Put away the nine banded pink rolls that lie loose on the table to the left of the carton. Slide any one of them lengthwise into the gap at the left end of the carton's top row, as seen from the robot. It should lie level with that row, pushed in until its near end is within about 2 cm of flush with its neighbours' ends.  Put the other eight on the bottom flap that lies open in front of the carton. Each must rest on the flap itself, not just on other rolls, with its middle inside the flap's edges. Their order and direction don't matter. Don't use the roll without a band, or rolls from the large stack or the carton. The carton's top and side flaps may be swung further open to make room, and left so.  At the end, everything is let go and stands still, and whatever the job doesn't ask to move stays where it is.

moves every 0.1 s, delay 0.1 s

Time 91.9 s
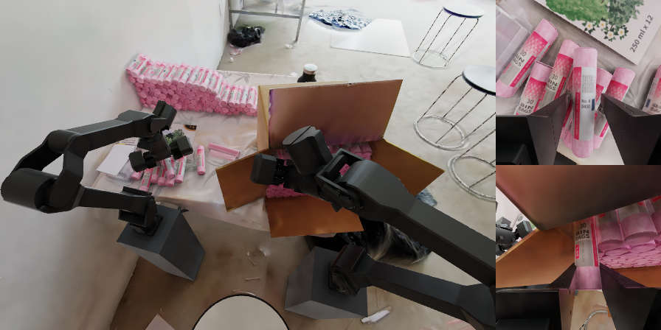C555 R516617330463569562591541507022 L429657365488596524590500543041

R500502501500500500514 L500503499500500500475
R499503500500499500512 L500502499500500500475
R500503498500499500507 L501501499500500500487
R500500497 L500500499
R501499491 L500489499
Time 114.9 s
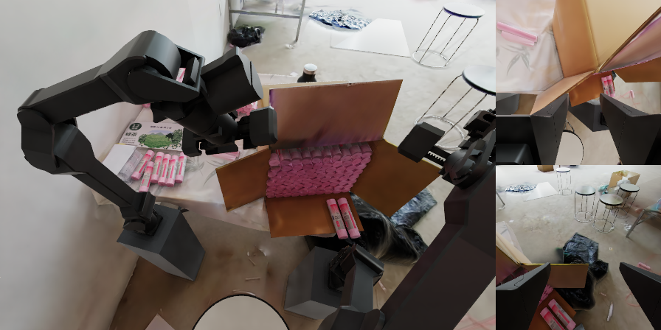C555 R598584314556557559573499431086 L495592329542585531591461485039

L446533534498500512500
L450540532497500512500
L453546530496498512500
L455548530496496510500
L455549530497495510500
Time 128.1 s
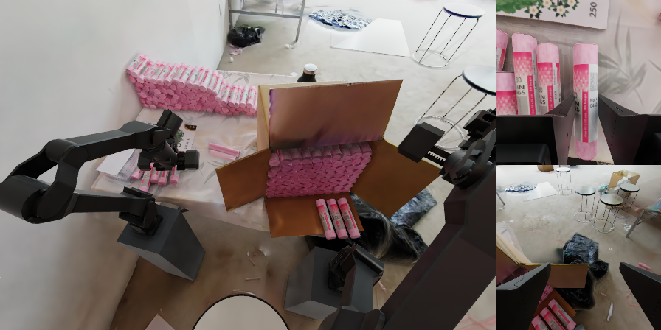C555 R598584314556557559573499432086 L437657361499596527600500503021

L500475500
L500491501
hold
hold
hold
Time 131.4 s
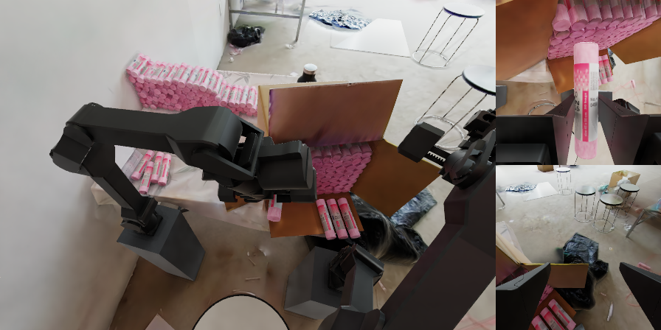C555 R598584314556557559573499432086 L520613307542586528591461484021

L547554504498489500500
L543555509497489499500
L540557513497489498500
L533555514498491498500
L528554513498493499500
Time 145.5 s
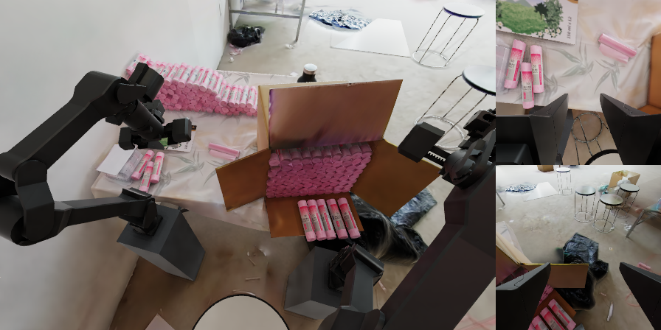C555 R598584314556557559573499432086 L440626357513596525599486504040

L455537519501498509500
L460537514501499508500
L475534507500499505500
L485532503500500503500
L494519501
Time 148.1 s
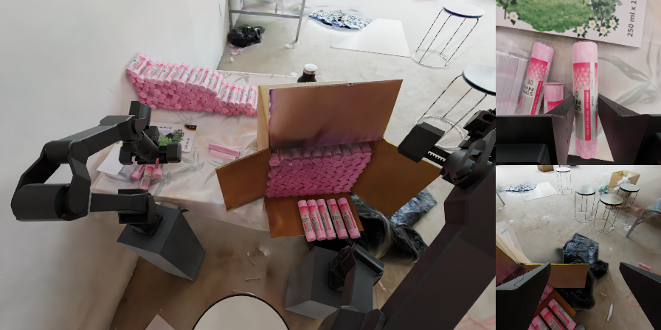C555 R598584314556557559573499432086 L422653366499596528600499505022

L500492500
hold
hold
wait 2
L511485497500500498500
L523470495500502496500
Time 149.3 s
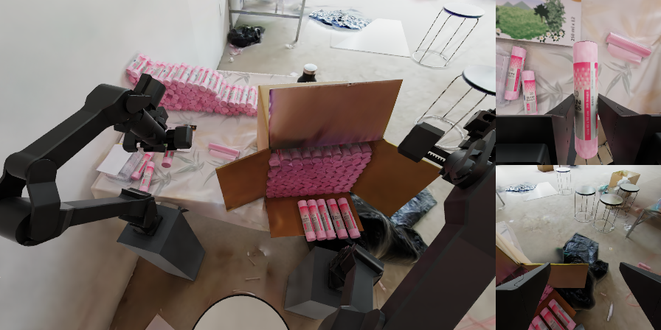C555 R598584314556557559573499432086 L445628355516595526599485497022

L545451466500506489500
L544451466499506490500
L543450466499506490500
L545451466499506489500
L546454465499506489500
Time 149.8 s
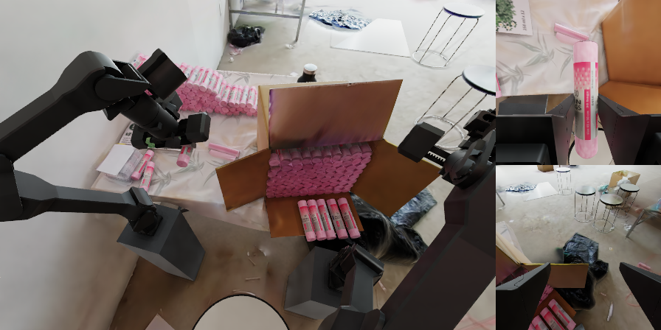C555 R598584314556557559573499432086 L467603338535591523594467486022

L550461462499505489500
L552467459498505490500
L555483457498503494500
L555497455498501496500
L554518458499499499500
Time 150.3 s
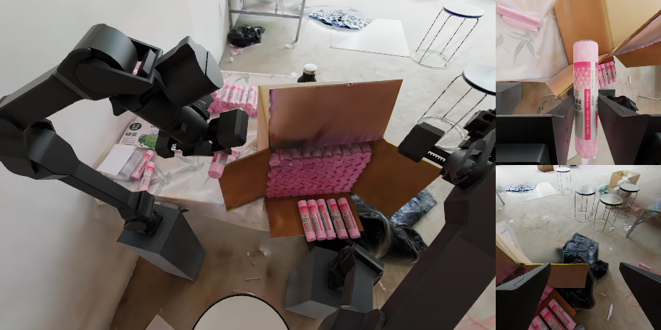C555 R598584314556557559573499432086 L490591320547586518588456481022

L552530462500498501500
L549545473502495503500
L546553481502493503500
L542559493501490501500
L539561500501489500500
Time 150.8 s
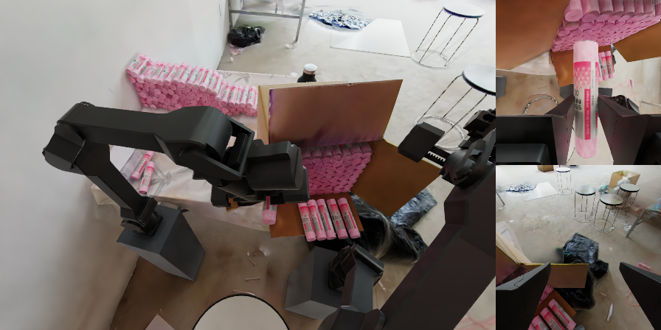C555 R598584314556557559573499432086 L516614305543587524590459488022

L533564510500488500500
L529566515500488501500
L523562516499490500500
L519558514499492500500
L517549511500495500500
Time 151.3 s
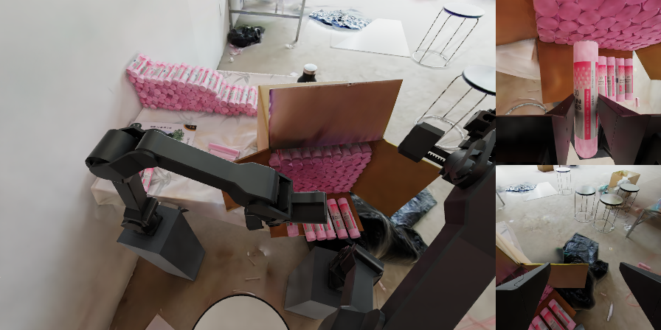C555 R598584314556557559573499432086 L529643310538587531591459504022

L517542508500497500500
L516530504
L515523502
L509512501
L504502500
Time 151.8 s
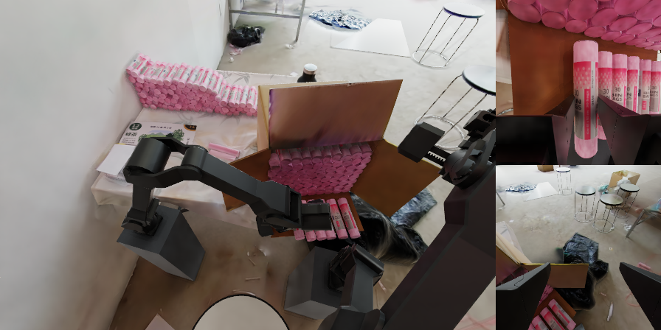C555 R598584314556557559573499432086 L536660313536587532591459508022

hold
hold
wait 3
L500498500500500499514
L500498499500500500512
L494488499500500500507
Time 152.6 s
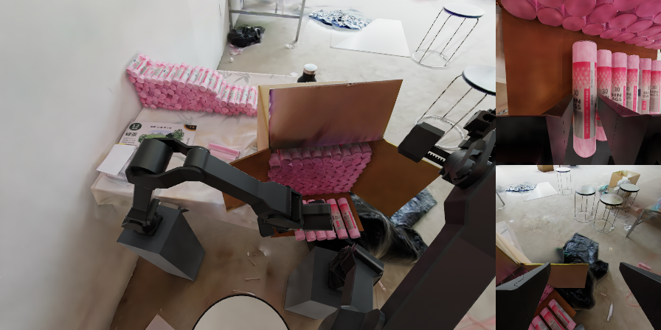C555 R598584314556557559573499432086 L536660313537587532591459508032

L488477499
L482460496500501500500
L480448492500502500500
L479438490500504500507
L479434488500505500507
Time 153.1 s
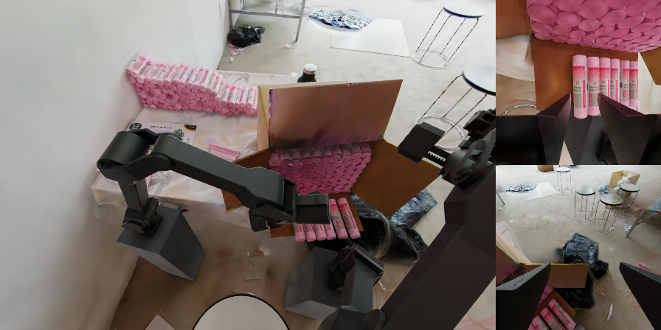C555 R598584314556557559573499432086 L529639310538587531591459505037

L474433491500506500500
L469435494500507500500
L464438502500507499500
L460441508500506498500
L455448518501505498500
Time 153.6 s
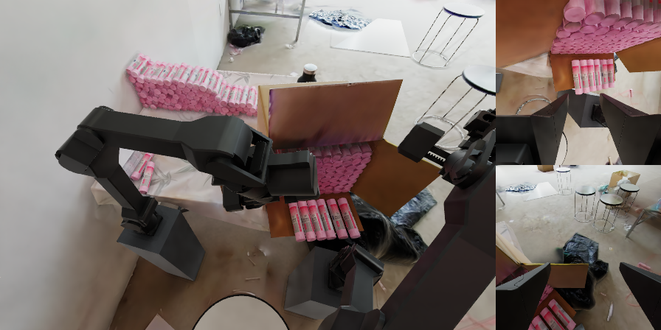C555 R598584314556557559573499432086 L513606309542587526591458495039

L451453525502504497500
L447468534503503499500
L444478538504502500500
L442497540504501504500
L441509540504500506500
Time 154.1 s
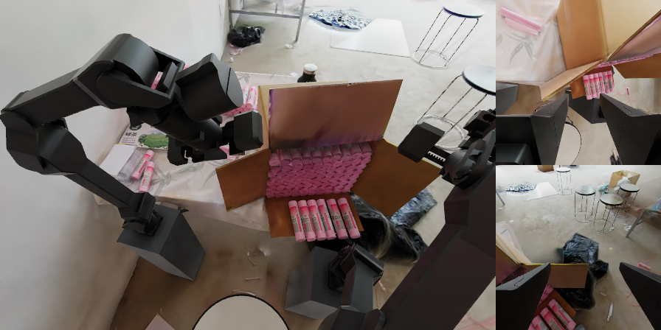C555 R598584314556557559573499432086 L486591326544585528590457488039

L442525536503499510500
L443533531501498511500
L445541526499497513500
L445544524498497513500
L447546522497496512500
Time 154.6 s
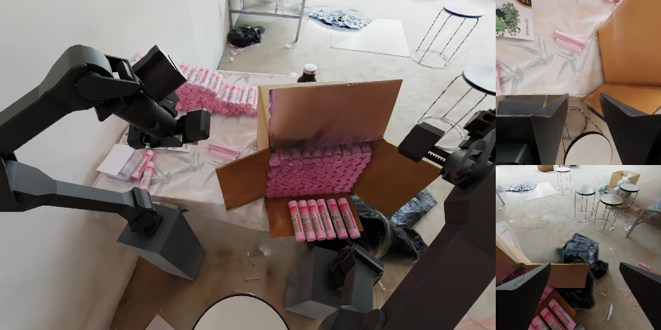C555 R598584314556557559573499432086 L461605341529591530596473491039

L447547522497495511500
L446545521498495510500
L444542522498495510500
L444540518498496509500
L443539513499495508500
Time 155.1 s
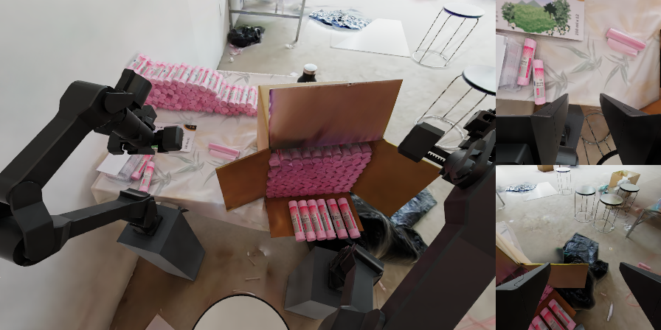C555 R598584314556557559573499432086 L434627352510595528599489500039

L451538506500496507500
L458536502500497506500
L473533500500498504500
L483532498
L494519498
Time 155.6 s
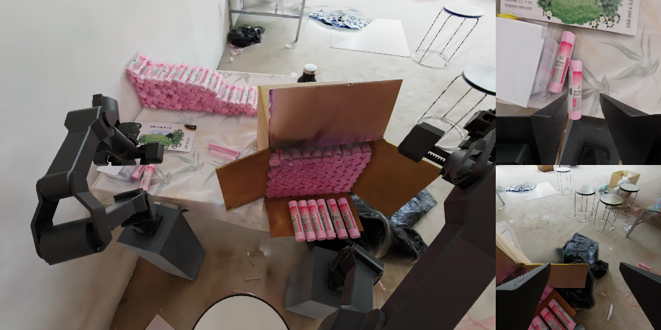C555 R598584314556557559573499432086 L414646354500596528600498505039

L498507499
hold
hold
hold
L499510500
L498521499499501500500
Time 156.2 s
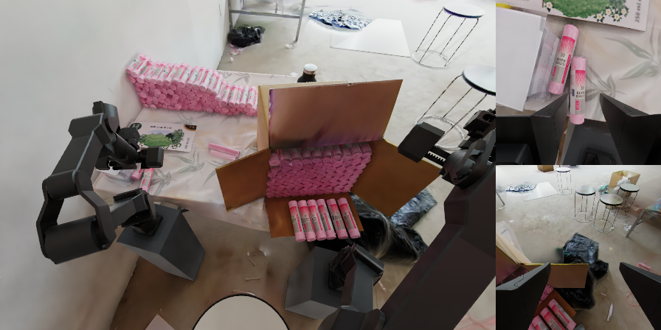C555 R598584314556557559573499432086 L413649354500596528600498505039

L497530500499502500500
L497535500500503501500
L498531500
L499525500
L500514499
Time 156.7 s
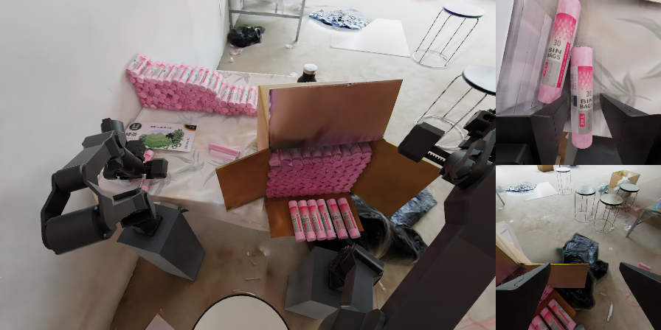C555 R598584314556557559573499432086 L412662354500596528600499502039

L500506500
L500502500500500499478
L500502500500500500478
L501501499499500499487
L501500499499500499495
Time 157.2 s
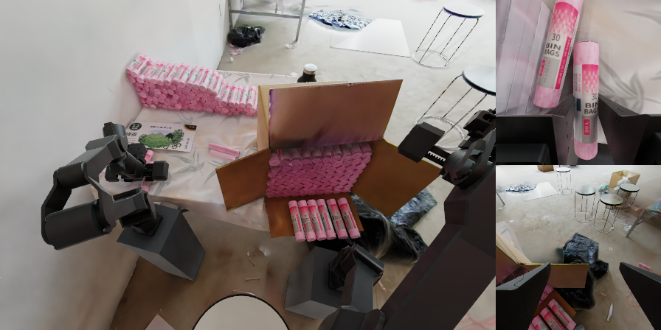C555 R598584314556557559573499432086 L412665354500596528600499502022

L501489500500500500495
L500479500500500500495
L500467501500500500505
L499462501
L500475500
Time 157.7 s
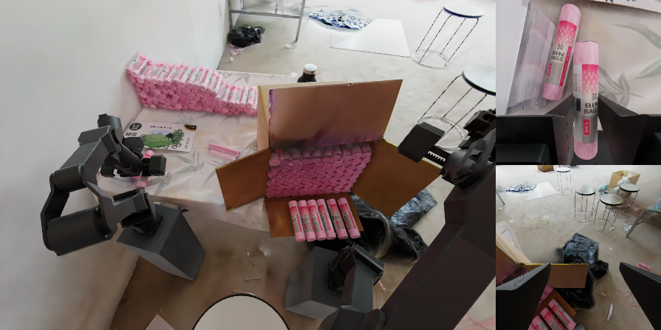C555 R598584314556557559573499432086 L412653354501596527600499502022

L499492499
hold
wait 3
L512485502500501499500
L525471504500502497500
L541460502501503495500
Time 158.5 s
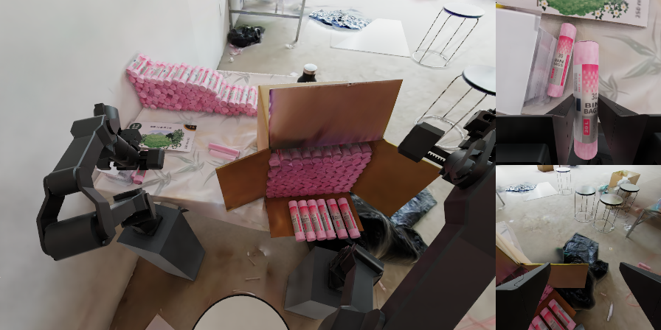C555 R598584314556557559573499432086 L417646354503596527600497500022

L550457498501504494500
L556455490501506494500
L556455483501506494500
L554454478501506492500
L551452475502506492500
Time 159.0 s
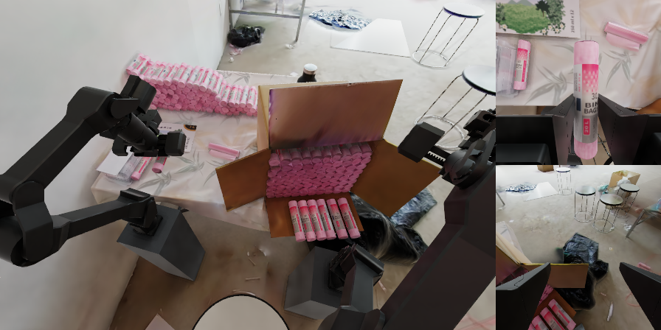C555 R598584314556557559573499432086 L440626350514595527599488491022

L549452475503506490500
L550451474504506489500
L550453473503505487500
L551455471502506487500
L553461468499504486500
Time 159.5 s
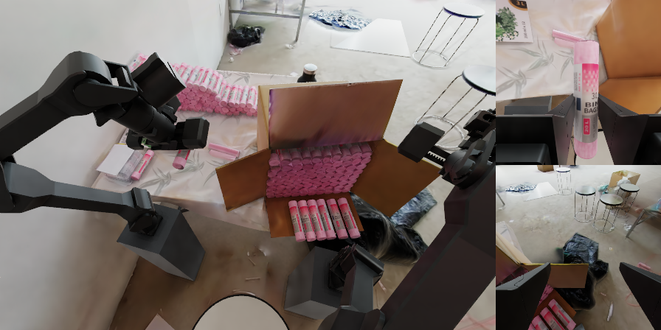C555 R598584314556557559573499432086 L465602337533590529594471480022

L556466464498504487500
L557480459496502490500
L558490456494501493500
L557510458493498497500
L555524460494497500500
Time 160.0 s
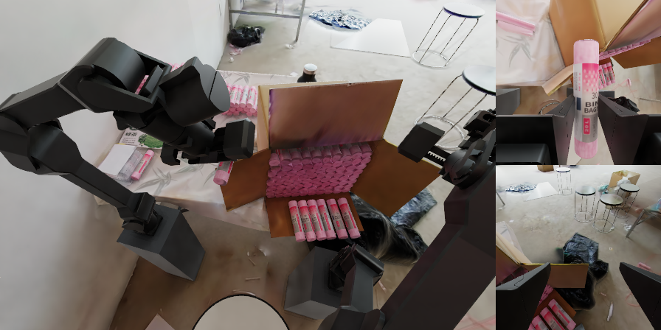C555 R598584314556557559573499432086 L496593315549584522587455479022

L550541470496494502500
L546551478496492503500
L539561491498490503500
L533565499499489502500
L525569508501489501500
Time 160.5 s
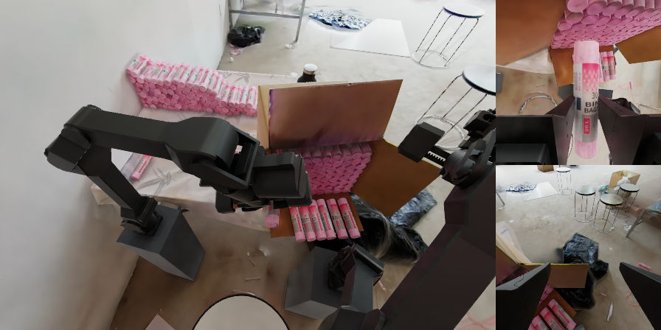C555 R598584314556557559573499432086 L517619305542587524591458493022

L519570514501489501500
L513566516501490501500
L509562515501492501500
L511551512501494500500
L513544508500497500500
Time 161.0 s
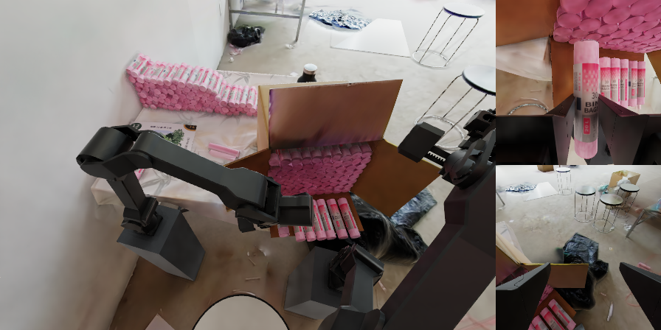C555 R598584314556557559573499432086 L524651312537587532591459506021

L515531504
L513525503
L508512501
L503504501
hold
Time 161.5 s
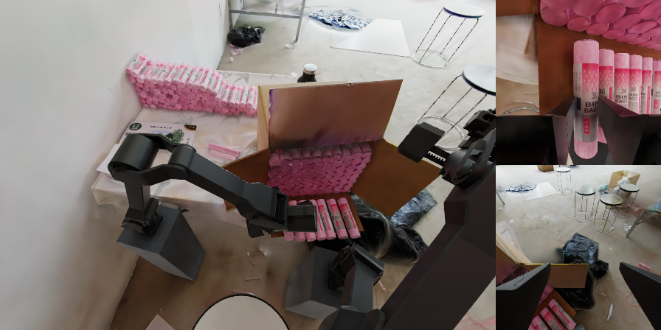C555 R598584314556557559573499432086 L529661313536587532591459508021

hold
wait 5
L500499500500500500514
L500497500500500500512
L495487499500500500508
L488478499
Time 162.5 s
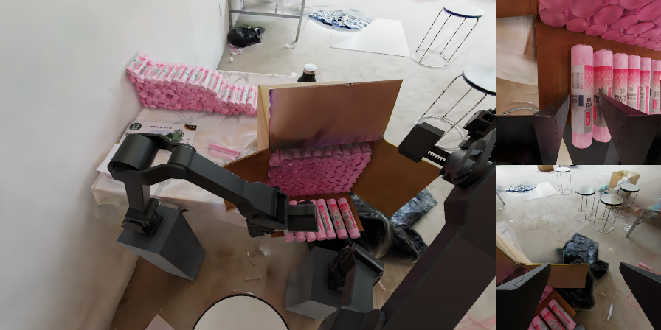C555 R598584314556557559573499432086 L528659313536587532591459508029

L485461494500502500500
L484451492500503501500
L484440488501505502507
L484436486501507502508
L481433487500509502500
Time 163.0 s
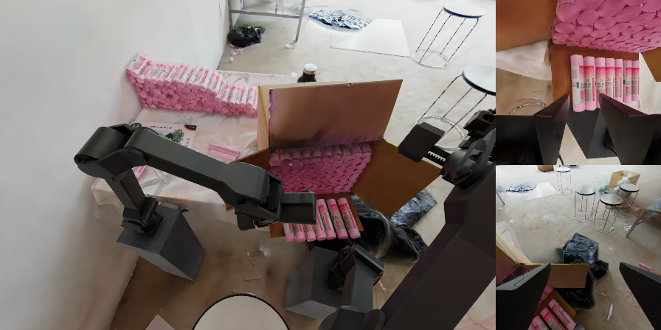C555 R598584314556557559573499432086 L521633308537588530592461501042

L477434491500510503500
L472437499499510501500
L468439505499510500500
L463446517499509498500
L459451526500508497500
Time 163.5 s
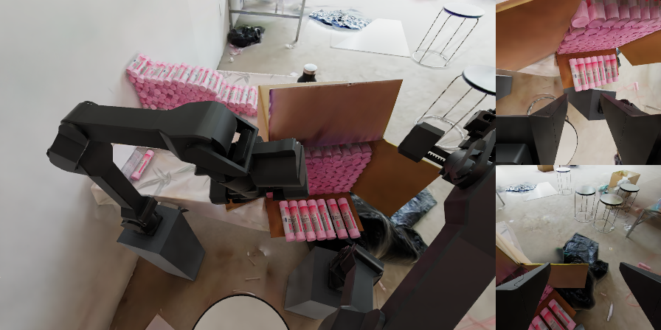C555 R598584314556557559573499432086 L507602309541589522591462486040

L454465537501506498500
L452476542503505499500
L449495543504504502500
L446508543506503505500
L446522539505501509500
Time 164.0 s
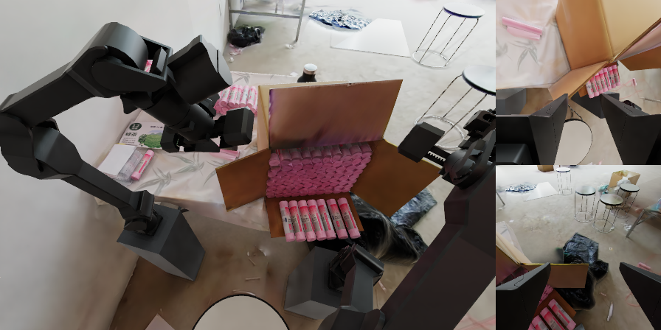C555 R598584314556557559573499432086 L483593330543588523590462477040

L446528536504499511500
L447536530502499513500
L447539528502499514500
L448541526500500513500
L449542526499499512500
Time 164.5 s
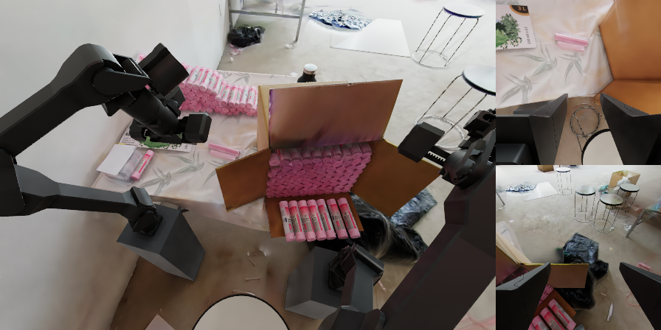C555 R598584314556557559573499432086 L457609346523593528596483478040

L449541526499499511500
L448539527500499511500
L446535528501500510500
L445534527501501510500
L444532524501500509500
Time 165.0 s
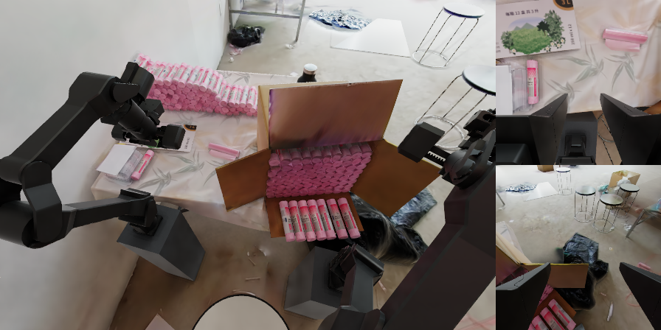C555 R598584314556557559573499432086 L433626359508596528598498478040

L444531520501500509500
L451530512501500508500
L458530508501501507500
L472529503500500504500
L482529501500500503500
